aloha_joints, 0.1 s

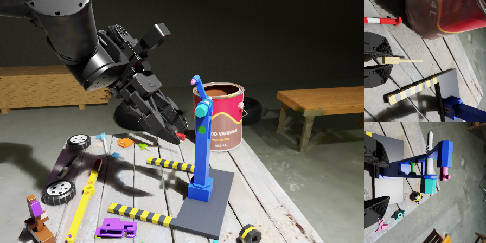R joints 75 -169 -57 -110 -148 -43 -86, 516 -57 186, 58 -37 -73, -48 -88 6, 54. L joints 109 108 83 -110 74 21 5, 492 217 58, 55 -44 -71, -64 -77 -2, 13. Camera 424 -588 467, 16 90 -41, 99 -17 0
[1.904, 1.891, 1.443, -1.923, 1.295, 0.364, 0.086, 0.14, 1.301, -2.943, -0.994, -1.912, -2.581, -0.747, -1.504, 0.58]

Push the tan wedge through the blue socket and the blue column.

[1.904, 1.891, 1.444, -1.921, 1.295, 0.361, 0.087, 0.00, 1.350, -2.742, -0.905, -2.076, -2.629, -0.557, -1.489, 0.58]
